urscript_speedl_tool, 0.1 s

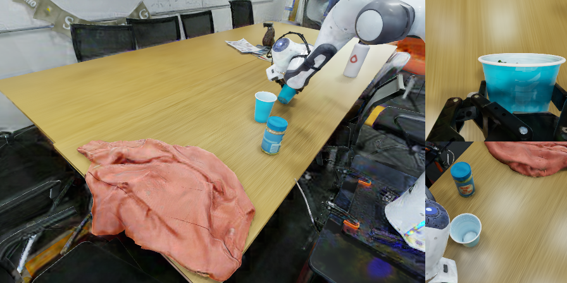R 442 507 1125, 45 76 48, 73 0 -69, 83. Camera 570, 4 61 79, 100 -6 0

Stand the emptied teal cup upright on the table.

speedl(in_tool([0.035, 0.002, 0.016, -0.10, 0.52, 0.09]), a=5)
rq_move(14)
